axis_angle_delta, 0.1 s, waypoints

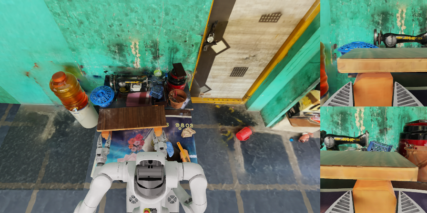R 408 -46 104, 97 12 -19, 13 -99 1, 71. L 375 407 101, 99 3 -11, 3 -100 0, 63. Camera -163 -19 1507, 51 -3 -86, -1 -100 3

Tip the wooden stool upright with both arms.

right position: -0.4 0.0 -1.2; rotation: -0.06 1.00 -0.05 2.9; gripper: 6.7
left position: -0.3 -0.3 -1.5; rotation: -0.04 0.99 -0.12 4.3; gripper: 5.9
